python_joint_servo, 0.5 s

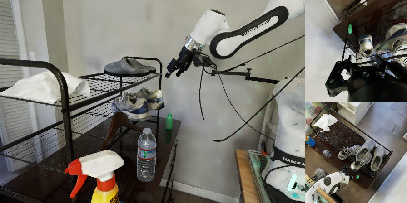R joints 15 -30 -34 -147 -39 153 32, 503 -169 328, 53 -20 -83, 37 93 2, 84. Camera 293 682 443, 33 -90 -28, -93 -35 5
arm.servo_j([0.259, -0.518, -0.590, -2.562, -0.678, 2.675, 0.567])
arm.gripper.move(0.084)

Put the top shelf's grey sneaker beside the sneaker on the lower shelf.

arm.servo_j([0.260, -0.512, -0.591, -2.555, -0.677, 2.680, 0.566])
arm.gripper.move(0.083)
